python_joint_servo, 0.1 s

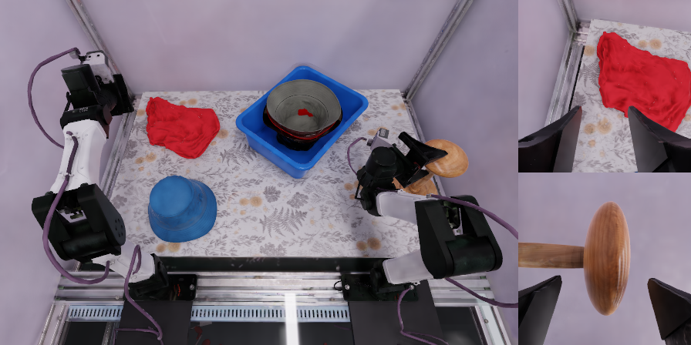R joints 8 86 26 57 72 -90, 290 -438 209, 44 -90 -1, 2 0 100, 91. L joints 17 93 83 -17 7 2, 469 431 271, 88 15 -45, 17 -99 0, 50. Camera -123 12 859, 51 2 -86, 0 -100 -2
right.servo_j([0.132, 1.499, 0.460, 1.002, 1.254, -1.569])
right.gripper.move(0.091)
left.servo_j([0.294, 1.625, 1.457, -0.300, 0.130, 0.029])
left.gripper.move(0.050)

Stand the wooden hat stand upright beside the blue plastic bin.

right.servo_j([0.114, 1.502, 0.456, 1.021, 1.254, -1.573])
right.gripper.move(0.051)
